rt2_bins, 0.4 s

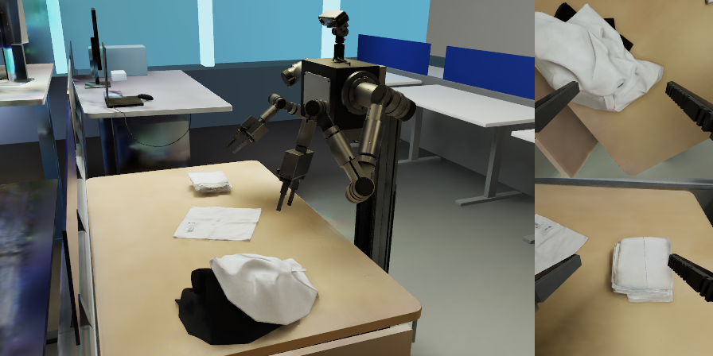R 393 -400 205, 79 -1 -62, 1 -100 3, 92. L 476 400 255, 29 1 -96, -67 -71 -21, 92. Base. Head 0 34. Camera 1052 1709 862, -35 -87 -34, -93 37 0

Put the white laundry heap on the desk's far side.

0 128 128 128 128 128 128 0 128 128 128 128 128 128 0 143 123 128 128 128
